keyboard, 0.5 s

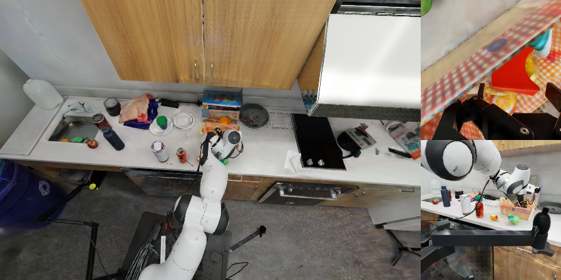R 88 1060 692, -13 82 56, -73 -46 51, 88. Camera 1340, 1 85 53, 100 -1 0

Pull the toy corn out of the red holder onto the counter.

> a2 f5 w2
